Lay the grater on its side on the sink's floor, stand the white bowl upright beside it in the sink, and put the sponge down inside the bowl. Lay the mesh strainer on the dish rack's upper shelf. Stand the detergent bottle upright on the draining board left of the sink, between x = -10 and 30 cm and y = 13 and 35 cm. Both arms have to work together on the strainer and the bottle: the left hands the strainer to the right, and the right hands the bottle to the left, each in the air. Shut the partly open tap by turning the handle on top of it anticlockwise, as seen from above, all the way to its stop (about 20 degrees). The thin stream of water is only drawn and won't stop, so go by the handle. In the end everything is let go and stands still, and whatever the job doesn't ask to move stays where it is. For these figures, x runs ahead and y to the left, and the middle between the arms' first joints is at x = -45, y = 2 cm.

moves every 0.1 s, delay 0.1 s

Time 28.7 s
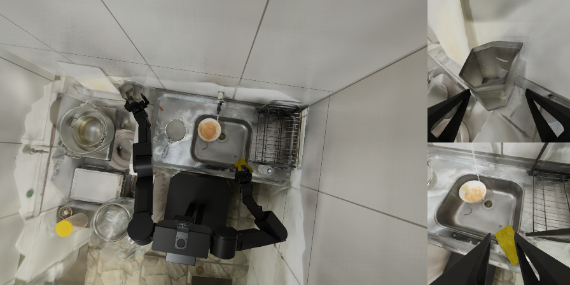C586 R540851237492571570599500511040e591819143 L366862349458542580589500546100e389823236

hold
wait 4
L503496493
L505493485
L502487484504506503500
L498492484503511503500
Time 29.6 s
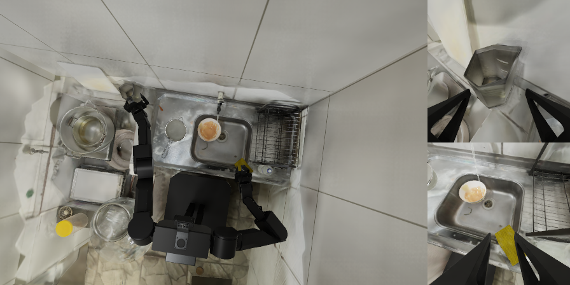C586 R540851237492571570599500511040e591819143 L368860347460544581589498545100e387827233

L486490488503511503500
L482486493504512503500
L487490495503511503500
L489496493502509503500
L496506493499505502500
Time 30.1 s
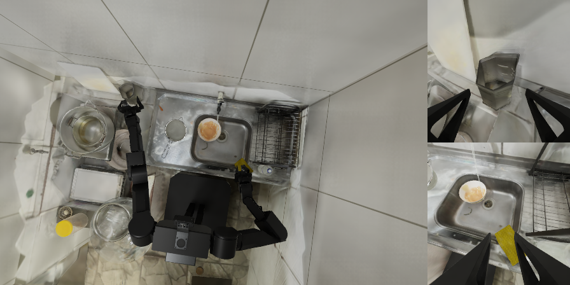C586 R540851237492571570599500511040e591819143 L362854344476538589596498527100e377833224

L498509494
L503506497
L503506497
L503506497
L503506497
L503506497
L502505498
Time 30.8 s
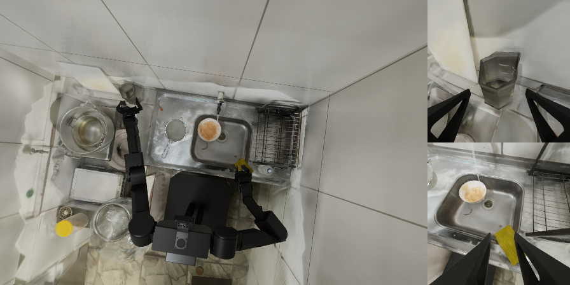C586 R540851237492571570599500511040e591819143 L361855342478539590597500524100e375833222

L502502499
hold
hold
hold
hold
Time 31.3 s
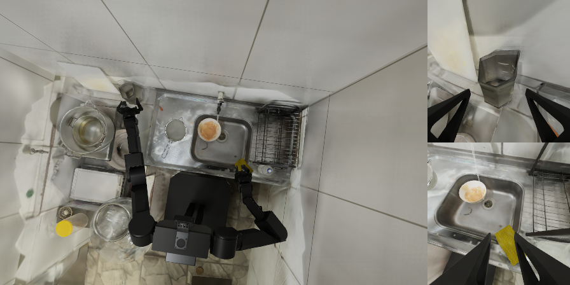C586 R540851237492571570599500511040e591819143 L362856342478539589597500524100e375833222

L499503504
L498504508501500500500
L496506510
L496501513501500500500
L497496515
L496498513502500500500
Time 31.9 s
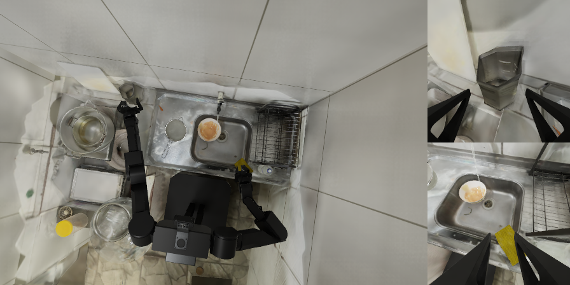C586 R540851237492571570599500511040e591819143 L360859345478537590597500524100e375831224

L497500508
L498501503
L500498503
L501495504
L501495504
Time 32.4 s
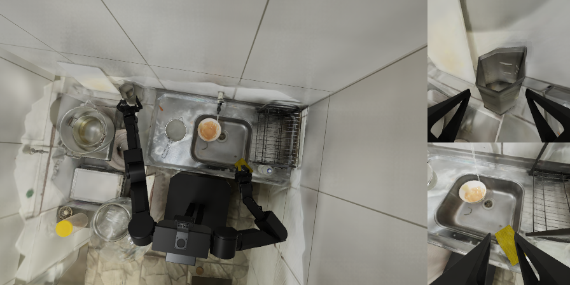C586 R540851237492571570599500511040e591819143 L359860346478537590597500524100e376828227

L501494504
L501493504
L501496502
hold
hold
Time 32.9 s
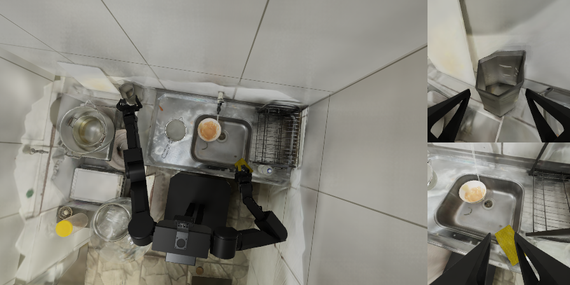C586 R540851237492571570599500511040e591819143 L359859347478536591597500524100e376826228

hold
L501502503
L501503506
L501503507
L501503507
L500505505
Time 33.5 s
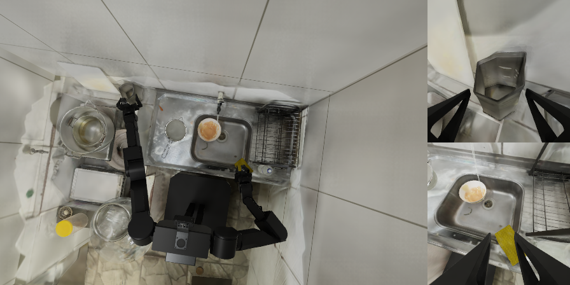C586 R540851237492571570599500511040e591819143 L359859350478535591597500523100e377823231

L499507503
L500506502
L500504502
L501502502
L502501501
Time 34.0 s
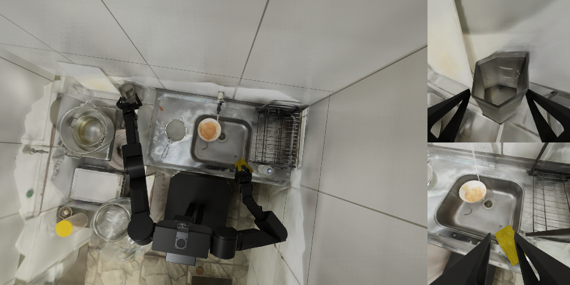C586 R540851237492571570599500511040e591819143 L358860351478536591597500524100e377818235

hold
L502501500
L502502500
hold
hold
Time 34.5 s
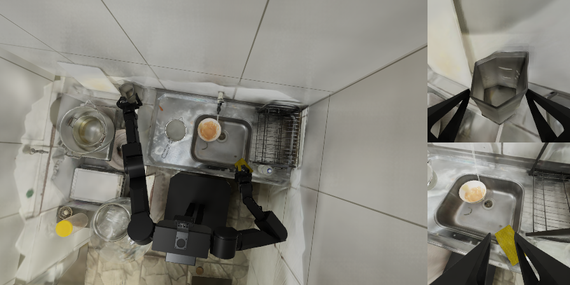C586 R540851237492571570599500511040e591819143 L359860351478536591597500524100e378817235

hold
hold
hold
L500499500500500501460
L500499500500500500460
L501499500500500500460
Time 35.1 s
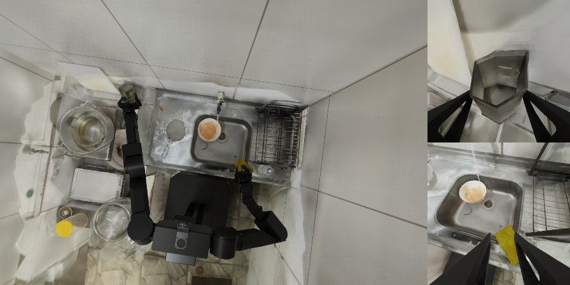C586 R540851237492571570599500511040e591819143 L359861351478536590597500524087e378817235

L500500500500499500460
L500499501500500500460
hold
hold
hold
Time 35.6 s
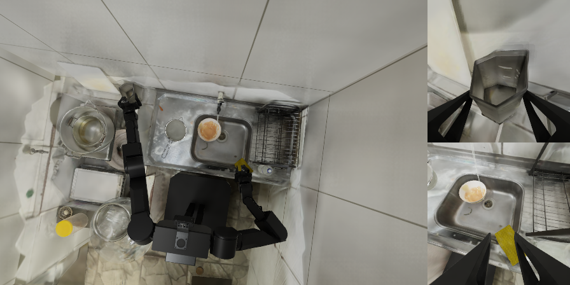C586 R540851237492571570599500511040e591819143 L359861351478537590597500524087e378818235

hold
L502489498
L505481495
L512472491504501501490
L514471488504500500490
L525467485506501500490
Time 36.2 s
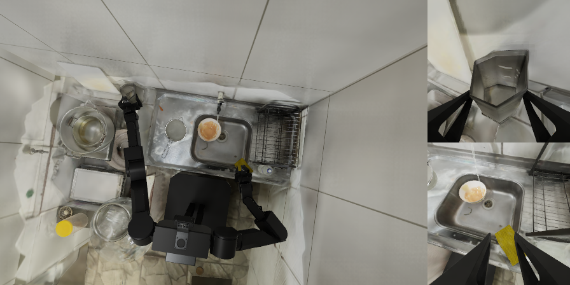C586 R540851237492571570599500511040e591819143 L362857348477541588597503524087e377826229

L535469481505501500490
L537470472506502500490
L532476464505502500490
L518483466504501500490
L510484475504500500490
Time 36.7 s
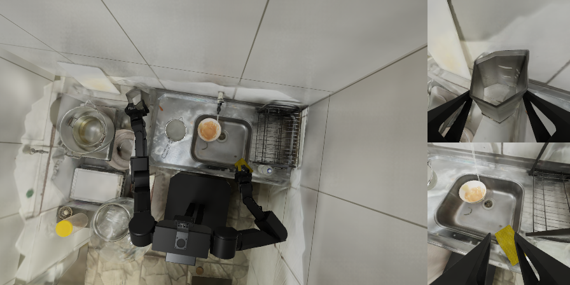C586 R540851237492571570599500511040e591819143 L377849334478539589597502523087e379840217

L504486488503500500490
L501487496503500500490
L498493498
L497496498
L497495499
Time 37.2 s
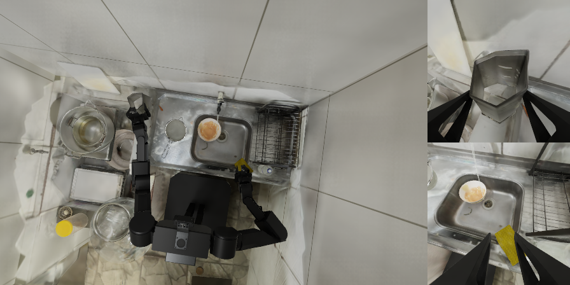C586 R540851237492571570599500511040e591819143 L379847331478538590597502523087e379844213

L497495499
L497496499
L498498499
hold
hold
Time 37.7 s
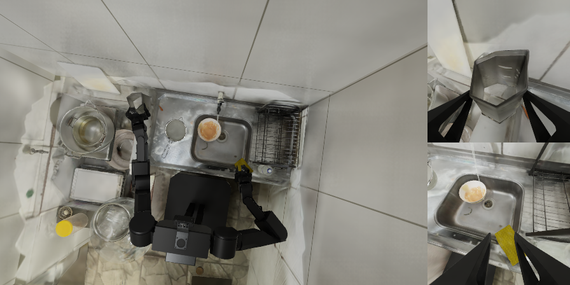C586 R540851237492571570599500511040e591819143 L378845331478537590597501523087e379844213

hold
L504493496
L509487492
L520475479
L528470467
L542462467507505506490
